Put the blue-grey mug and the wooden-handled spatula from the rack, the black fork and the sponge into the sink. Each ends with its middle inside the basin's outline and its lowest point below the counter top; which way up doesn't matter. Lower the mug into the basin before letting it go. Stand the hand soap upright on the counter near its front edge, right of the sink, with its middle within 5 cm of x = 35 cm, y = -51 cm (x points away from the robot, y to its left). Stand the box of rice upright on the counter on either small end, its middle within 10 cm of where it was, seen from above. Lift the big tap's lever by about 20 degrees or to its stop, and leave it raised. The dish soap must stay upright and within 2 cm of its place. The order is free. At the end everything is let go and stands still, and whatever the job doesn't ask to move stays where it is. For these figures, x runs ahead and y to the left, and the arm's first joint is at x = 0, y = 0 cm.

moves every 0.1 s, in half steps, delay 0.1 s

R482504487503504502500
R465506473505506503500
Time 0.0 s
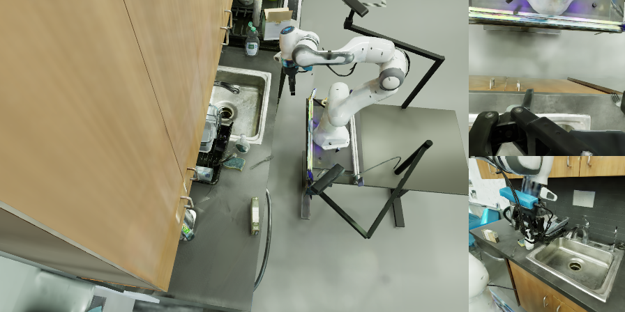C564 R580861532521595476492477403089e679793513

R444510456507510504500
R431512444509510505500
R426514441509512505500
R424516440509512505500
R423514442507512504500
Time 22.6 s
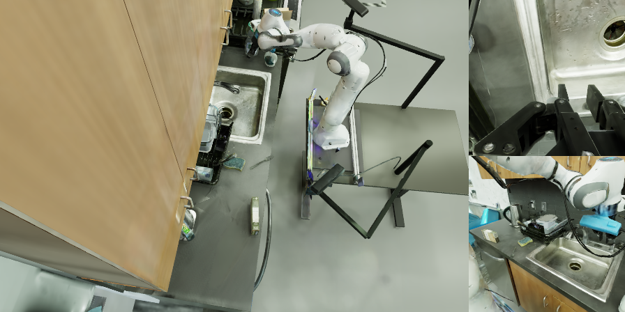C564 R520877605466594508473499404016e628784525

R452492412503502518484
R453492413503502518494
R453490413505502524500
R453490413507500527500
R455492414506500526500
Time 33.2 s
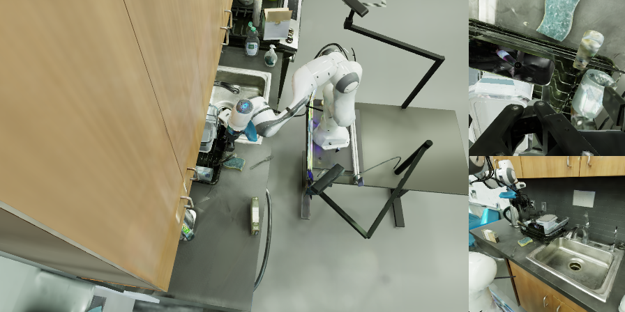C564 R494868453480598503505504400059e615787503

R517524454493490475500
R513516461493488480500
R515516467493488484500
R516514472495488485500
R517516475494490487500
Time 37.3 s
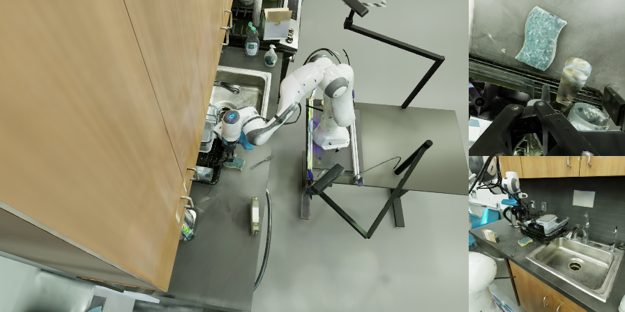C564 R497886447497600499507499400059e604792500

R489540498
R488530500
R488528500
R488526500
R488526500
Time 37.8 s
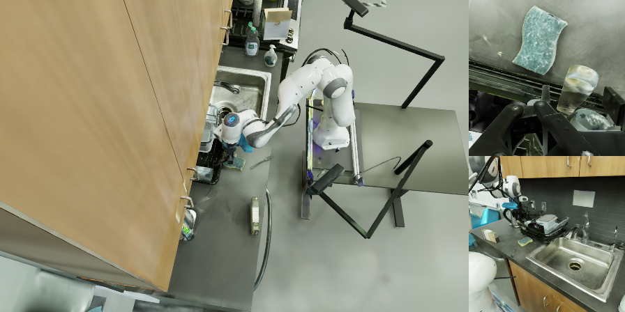C564 R497891447497600498507499400059e603792500

R488526500
R488526500
R488526500
R488520500503504499460
R487514502503504499460
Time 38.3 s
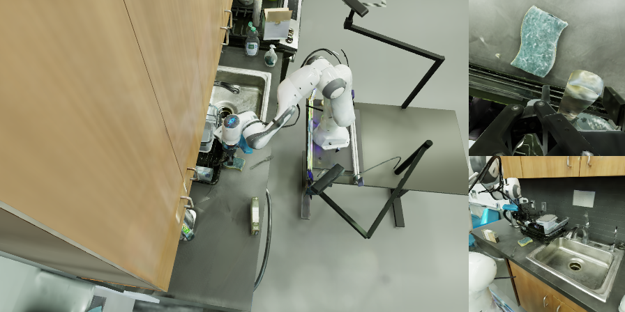C564 R497894447497600498507498400057e602793500

R486510501503504502460
R487508499503504502460
R487508499503504502465
R488508500503504502473
R488508500504502500474
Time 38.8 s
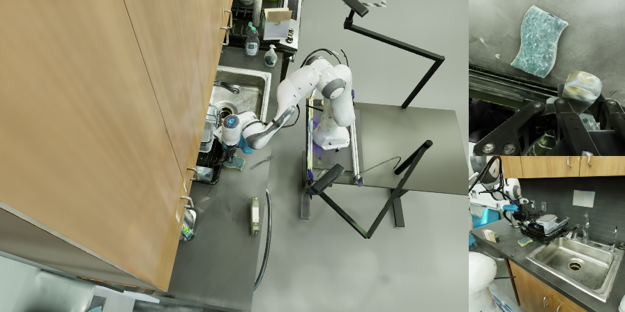C564 R497895447497600498505498400027e601793500

R489508498504502500474
R491508499
R493504496
R495500497
R496498500
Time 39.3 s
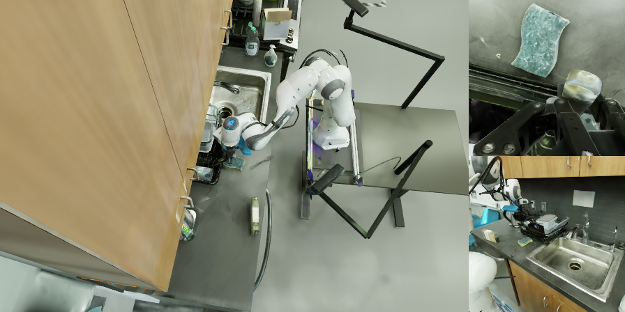C564 R496896447496600500504500400027e601793499

R496498500
R495498501
R495498501
R495498501
R495498501
R495498501
R495498501
R495498501
R509480501
R522460501
R545424505
R569390508
R582358518
R589344522
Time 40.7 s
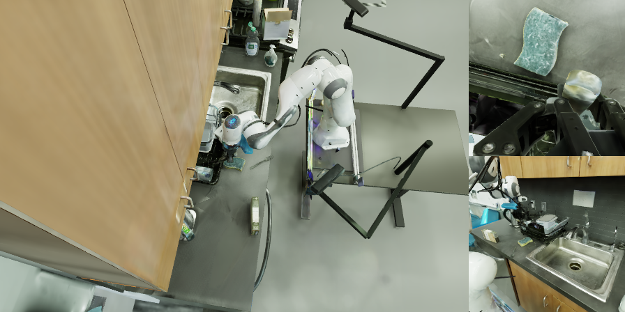C564 R498889447496600501505501400027e604792500

R577384519
R566396529499500497490
R558406540
R554406566
R549400591499498497490
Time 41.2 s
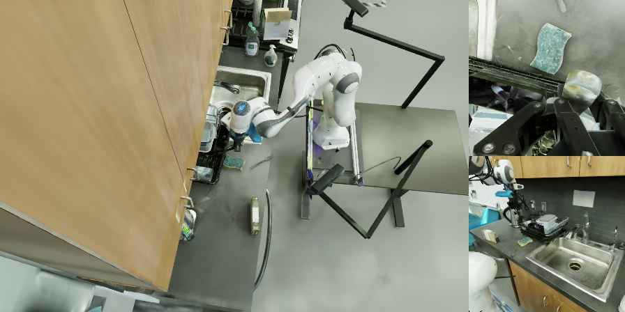C564 R506866453495600504503504400027e617786504

R546414600
R547430599498496496490
R549448591498494496490
R551466587498494496490
R553476588498494496490
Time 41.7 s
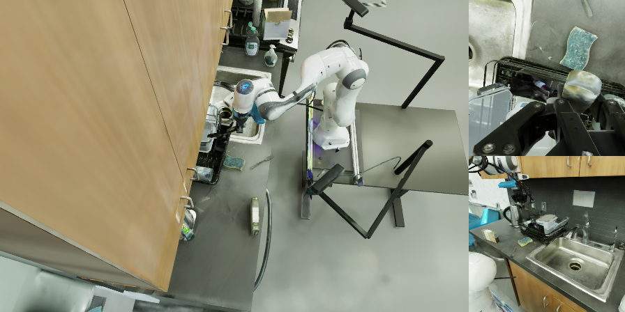C564 R508854469495600506502506400027e625784508

R555480589498494496490
R554484594498494496490
R554488594497494498490
R554492594497494498490
R554498591498492499490
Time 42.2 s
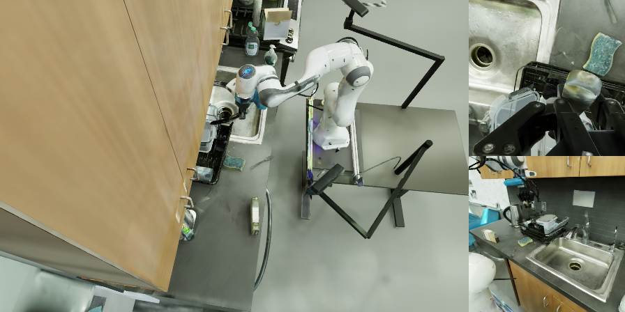C564 R511851487496600506501506400027e631783511

R552504590498492499490
R549512591500492500490
R545520591500492500490
R539530588501494503490
R535540583501494503490
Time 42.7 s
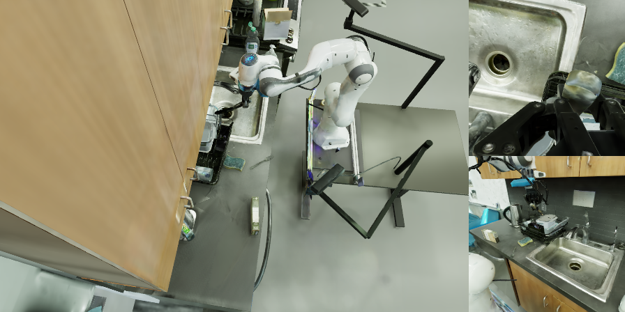C564 R516853506498600507501507400027e637783514

R530550575501492503490
R529558570500492504490
R524568558500492504490
R523574552500492504490
R520578542502492504490
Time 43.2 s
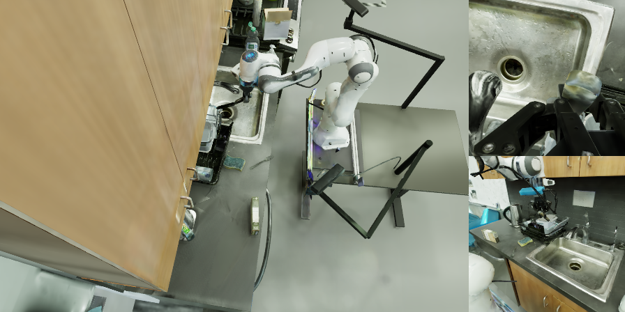C564 R517865520498600508501508400027e638783516

R517584538501494503490
R514592531501494503490
R509596528501494503490
R504600525502494501490
R502600520500494500490
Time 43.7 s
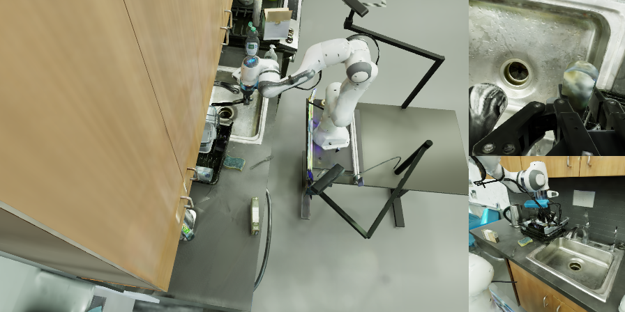C564 R517879525496600509501509400027e636783516

R500600516500494500490
R501600514500494500490
R501598514500492500490
R500596512500494500490
R500594512500494500490
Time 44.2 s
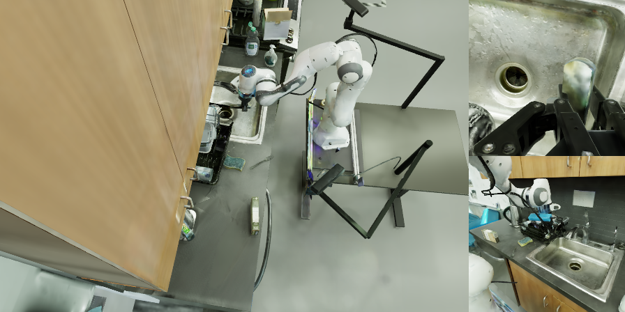C564 R515898527497599510501510400027e627784516

R498594511
R499592509
R502590508
R502586508
R502582508
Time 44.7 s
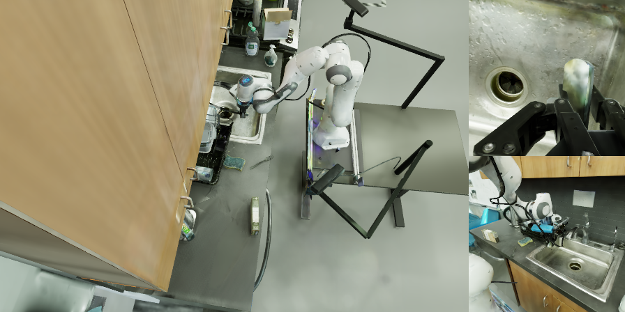C564 R513915528497599510502510401027e615786515

R503584506
R503586506
R510584506
R518582506
R532578505
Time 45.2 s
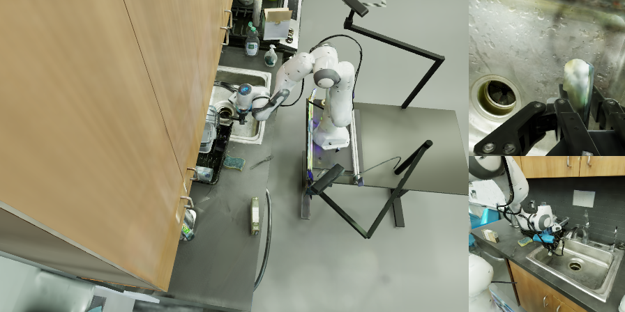C564 R513934528497599510503510401026e602791515

R544574504
R549572503
R547568502
R537548503
R529540503
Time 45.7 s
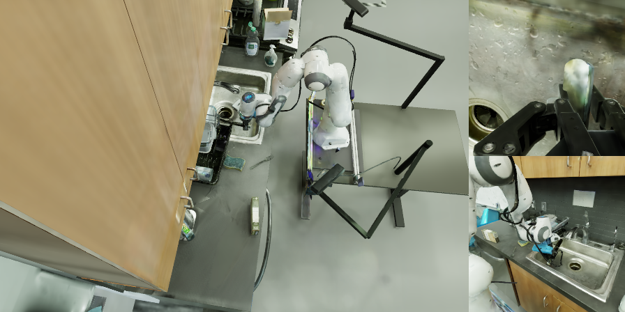C564 R519948528497599510505510401026e594796514

R521532503
R519528504
R517520503
R515516502
R512512503
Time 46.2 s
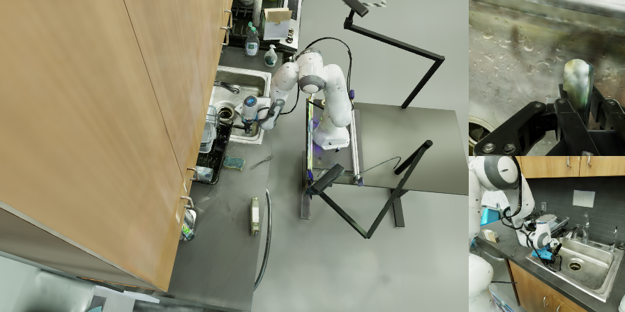C564 R521956528497599510505510401026e589799514

R512510503
R512510503
R511504502
R510506503
R508506502
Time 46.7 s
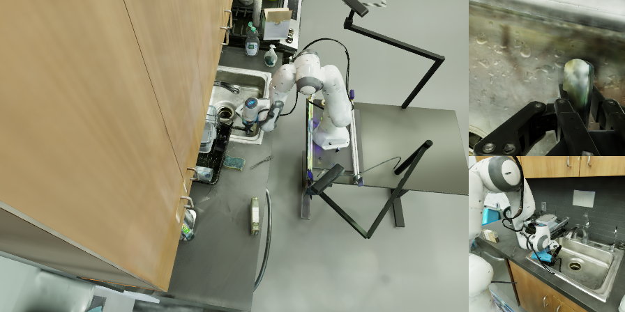C564 R522960528497599510505510401026e586802514

R508504502
R506498501
R505494503
R503490502501502503520
R503490502501502503520
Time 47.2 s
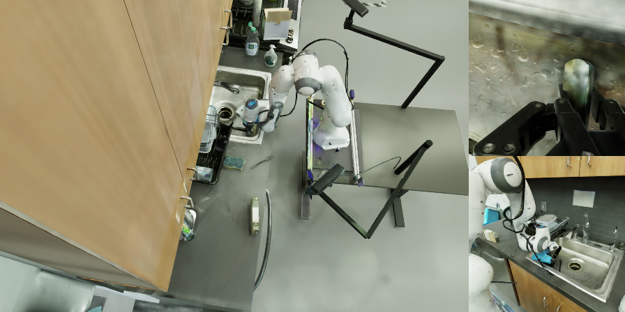C564 R523962528497599510505510401026e585803514

R503490502501502503520
R504490500499502502513
R507492500
R508492498
R508492498
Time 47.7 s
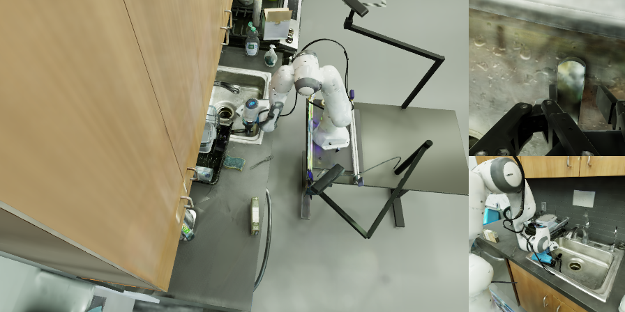C564 R522961529496599510504510401046e585802514

R507492500
R504492500
R503494499
hold
hold
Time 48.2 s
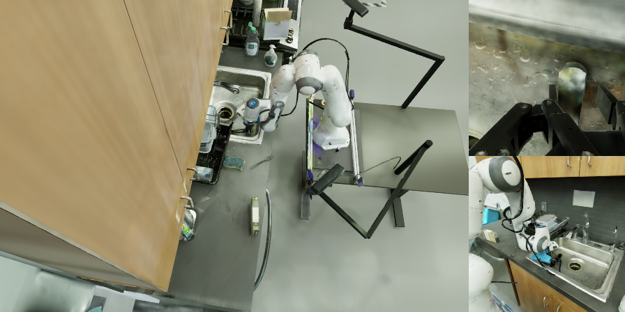C564 R523960528496599510503510401046e587801514

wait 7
R499482497
R500460496
R502440492
R507424488
R511416481497500501500
